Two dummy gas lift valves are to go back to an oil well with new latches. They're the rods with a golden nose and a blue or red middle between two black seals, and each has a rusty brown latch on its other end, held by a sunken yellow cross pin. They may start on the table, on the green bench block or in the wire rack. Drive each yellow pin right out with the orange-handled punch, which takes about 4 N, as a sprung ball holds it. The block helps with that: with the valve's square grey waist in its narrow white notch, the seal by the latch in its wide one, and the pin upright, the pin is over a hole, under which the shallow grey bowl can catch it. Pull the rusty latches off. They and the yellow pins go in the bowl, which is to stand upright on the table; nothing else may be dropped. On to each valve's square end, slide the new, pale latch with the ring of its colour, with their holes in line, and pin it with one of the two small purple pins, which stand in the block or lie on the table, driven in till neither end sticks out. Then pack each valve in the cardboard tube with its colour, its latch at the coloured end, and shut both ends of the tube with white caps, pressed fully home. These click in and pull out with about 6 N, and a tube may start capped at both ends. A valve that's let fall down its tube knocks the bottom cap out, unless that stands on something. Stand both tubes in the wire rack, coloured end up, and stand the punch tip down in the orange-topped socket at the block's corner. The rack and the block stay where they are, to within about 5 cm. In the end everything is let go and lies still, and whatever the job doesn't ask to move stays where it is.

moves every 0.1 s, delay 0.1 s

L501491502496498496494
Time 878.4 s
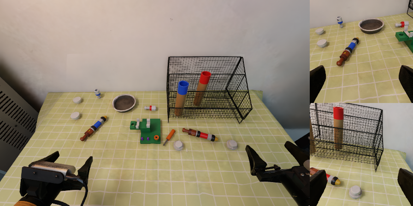C547 R577596296501522597599484503100 L433606294506541591599512488100

L502482504491496492494
L504469513486494487486
L507461521483492482488
L508462532481490480483
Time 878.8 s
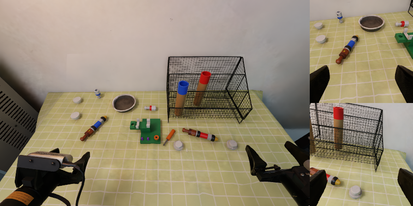C547 R577596296501522597599484503100 L434600296506551586599504491087

L509466539481489480489
L508475548480488480484
L508482554480487481489
L508493561480487481484
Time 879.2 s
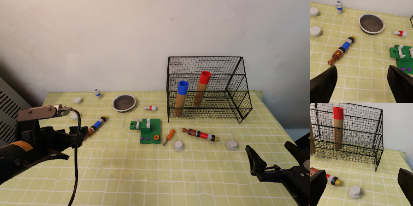C547 R577596296501522597599484503100 L437589309508567573599484504065

L507500564480486481488
L506511568479485481483
L505520569479484482488
L504532568480484483491
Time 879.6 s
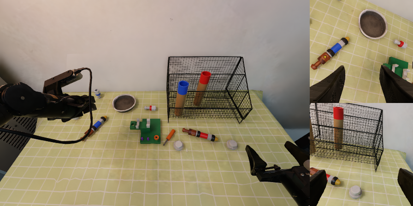C547 R577596296501522597599484503100 L439591331512582556592470525044

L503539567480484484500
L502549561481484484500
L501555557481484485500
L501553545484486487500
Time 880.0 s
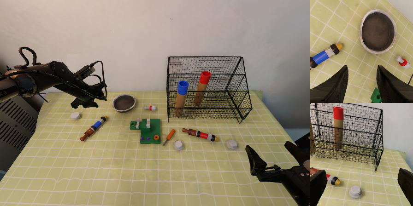C547 R577596296501522597599484503100 L440606353517591538581465548038

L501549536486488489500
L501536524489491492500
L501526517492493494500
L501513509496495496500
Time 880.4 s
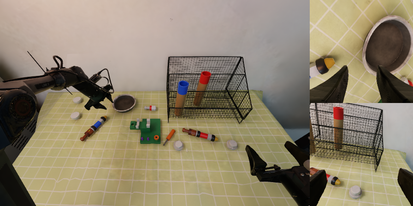C547 R577596296501522597599484503100 L440623364522594525570467563038

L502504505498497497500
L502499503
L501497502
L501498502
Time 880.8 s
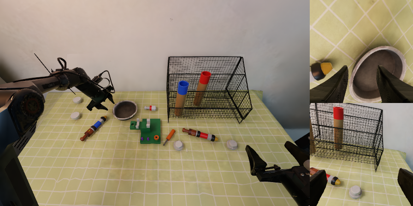C547 R577596296501522597599484503100 L440626365523594524569467565038

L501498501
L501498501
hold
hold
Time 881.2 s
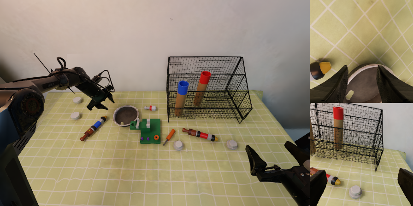C547 R577596296501522597599484503100 L440625366524594524567466566038

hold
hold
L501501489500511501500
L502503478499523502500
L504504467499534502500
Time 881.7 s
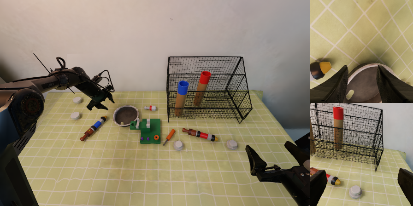C547 R577596296501522597599484503100 L440625365525594522570467563038

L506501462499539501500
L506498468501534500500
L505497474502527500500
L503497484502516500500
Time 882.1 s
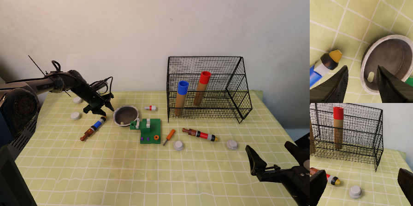C547 R577596296501522597599484503100 L441627355531594511589467533038

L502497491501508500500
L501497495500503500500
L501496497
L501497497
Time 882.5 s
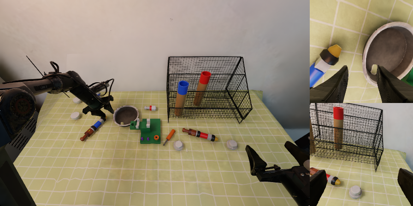C547 R577596296501522597599484503100 L441627352532594508591467525038

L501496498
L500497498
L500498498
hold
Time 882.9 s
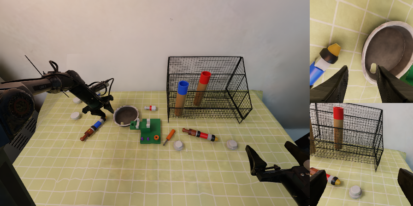C547 R577596296501522597599484503100 L441626352532594509591467524038

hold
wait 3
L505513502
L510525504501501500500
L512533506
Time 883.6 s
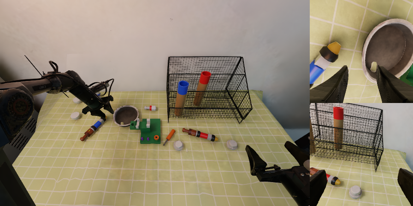C547 R577596296501522597599484503100 L442627351532594508591467524038

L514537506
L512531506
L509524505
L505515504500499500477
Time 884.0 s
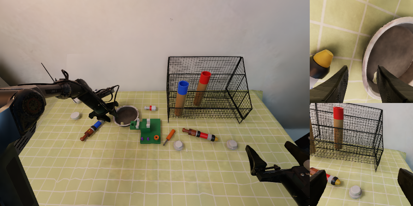C547 R577596296501522597599484503100 L445636352533594508591467523038

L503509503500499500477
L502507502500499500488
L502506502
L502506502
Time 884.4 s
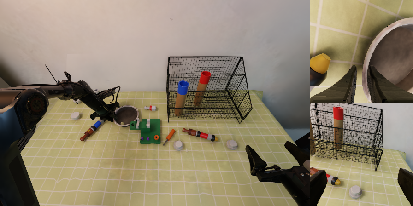C547 R577596296501522597599484503100 L446637352532594508591467523015

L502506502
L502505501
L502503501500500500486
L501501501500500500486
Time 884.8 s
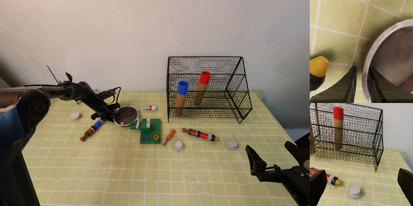C547 R577596296501522597599484503100 L446639353532594508591466523010

L500501500500500500495
L499500500500500500495
L499500500500500500495
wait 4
L501498495500502500495
L502496491499503500495
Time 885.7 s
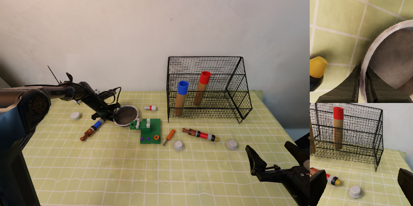C547 R577596296501522597599485503100 L446639353533594508591466523006

L502496481500506500495
L502497473500508500495
L503497468500510500495
L504497467500511500495
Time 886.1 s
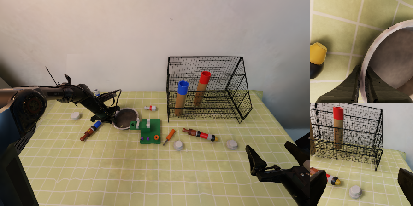C547 R577596296501522597599485503100 L447639347533594507593467518006

L504497468500510500495
L504497471500509500495
L503499480500506500495
L502501487500505500495
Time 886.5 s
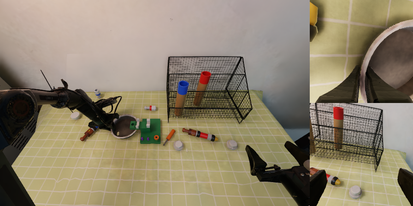C547 R577596296501522597599485503100 L447639338533594503594467509006

L502500493
L502500494
L502500494
L502500494
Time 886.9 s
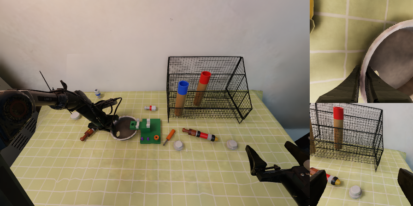C547 R577596296501522597599485503100 L447639337533594503594467506006

L502500494
L502500494
L502500494
L501500496
L501500497
L501500498
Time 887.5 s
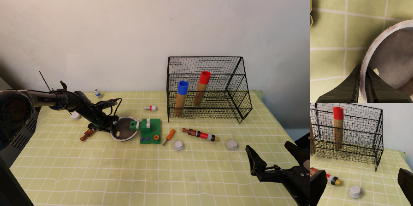C547 R577596296501522597599485503100 L447639336533594503594467505006

L501500498
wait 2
L501500499499500500522
L501500499499500500522
L493486500500499500516
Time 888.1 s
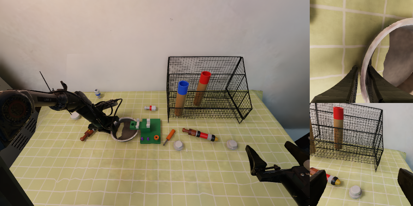C547 R577596296501522597599485503100 L448639335534594501594466505018

L485472503
L470468502505508506508
L457469504511517511508
L446478504514527517515
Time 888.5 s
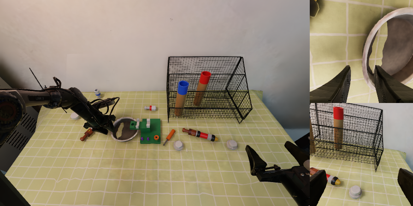C547 R577596296501522597599485503100 L444633332532595499595468500032

L440484504515532521511
L444487503513531520507
L450488503511528518500
L462490503509521514500
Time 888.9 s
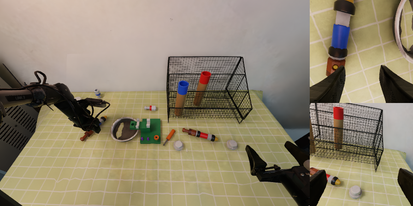C547 R577596296501522597599485503100 L427629331514599502593488464046

L470491505508516511500
L481492507506509507500
L489493508505504504500
L493494508505501502500
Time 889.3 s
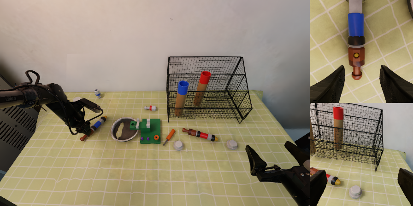C547 R577596296501522597599485503100 L419628330505600504585498448046

L494494508505499502500
L494494508505499502500
L495495509504499501500
L496496507503499501500
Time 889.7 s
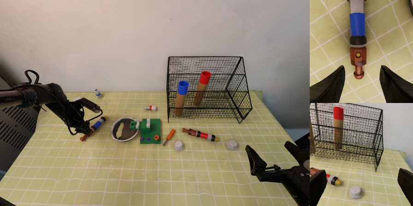C547 R577596296501522597599485503100 L418627330504600505585499447046

L497497505
L498497505
L499497504
L499498503
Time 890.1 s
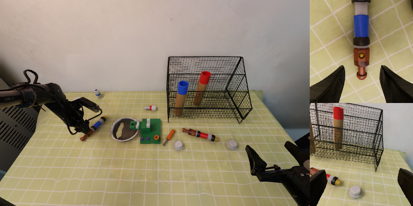C547 R577596296501522597599485503100 L418627331504600507585501447046

hold
hold
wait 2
L502512500
L505524501500500499500
